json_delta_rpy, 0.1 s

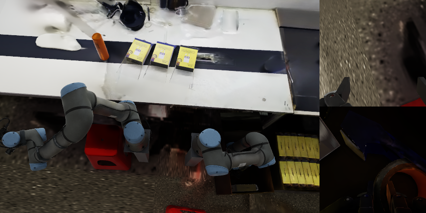R -97 -583 -690, -30 28 -91, 54 84 8, 20. L -99 943 111, 9 46 -88, 95 -31 -7, 88. Camera -328 45 1475, 37 3 -93, 8 -100 0

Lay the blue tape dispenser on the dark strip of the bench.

{"right": {"position": {"x": 0.1, "y": -0.8, "z": -0.1}, "grip": 0.00}}
